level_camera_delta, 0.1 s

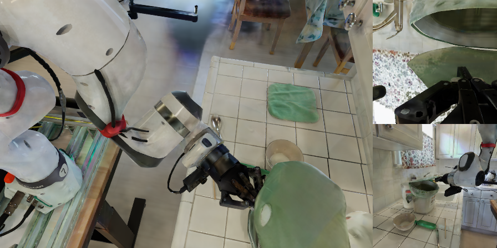R 170 569 150, 66 14 -74, 74 5 67, 0. Camera 831, 0 83 56, 100 0 0

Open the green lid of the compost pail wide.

R514454498492497495499
